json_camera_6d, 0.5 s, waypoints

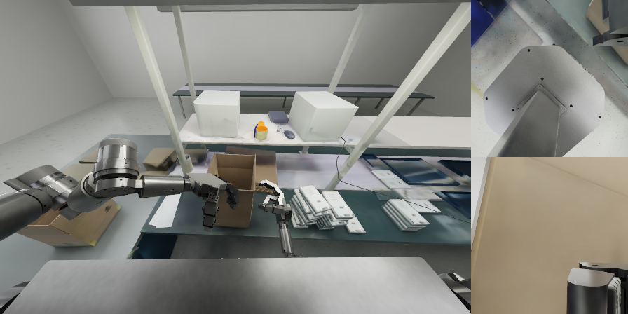R 133 208 675, -95 -32 -2, -10 36 -93, 120, tips -60 -30 152, -99 -164 147, -77 -188 143, -5 -90 65. L -67 194 453, -2 100 3, 29 -2 96, 123, tips -62 49 146, -92 187 127, -70 213 122, -11 105 32. Base. Camera 860, 0 -76 -65
{"right": {"position": [0.133, 0.208, 0.675], "rotation": [-0.307, 0.877, 0.369, -0.097, 0.357, -0.929], "gripper": 0.120, "thumb": [-0.060, -0.030, 0.152], "index": [-0.099, -0.164, 0.147], "middle": [-0.077, -0.188, 0.143], "ring": [-0.005, -0.090, 0.065]}, "left": {"position": [-0.067, 0.194, 0.453], "rotation": [-0.957, -0.032, 0.289, 0.290, -0.019, 0.957], "gripper": 0.123, "thumb": [-0.062, 0.049, 0.146], "index": [-0.092, 0.187, 0.127], "middle": [-0.070, 0.213, 0.122], "ring": [-0.011, 0.105, 0.032]}, "base": [0.000, 0.000, 0.000]}

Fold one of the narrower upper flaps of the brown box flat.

{"right": {"position": [0.133, 0.208, 0.674], "rotation": [-0.310, 0.876, 0.369, -0.095, 0.358, -0.929], "gripper": 0.124, "thumb": [-0.060, -0.030, 0.151], "index": [-0.099, -0.164, 0.147], "middle": [-0.076, -0.187, 0.143], "ring": [-0.006, -0.090, 0.064]}, "left": {"position": [-0.065, 0.181, 0.475], "rotation": [-0.957, -0.032, 0.289, 0.290, -0.019, 0.957], "gripper": 0.124, "thumb": [-0.062, 0.050, 0.146], "index": [-0.091, 0.185, 0.128], "middle": [-0.069, 0.212, 0.123], "ring": [-0.011, 0.105, 0.032]}, "base": [0.001, -0.001, 0.000]}
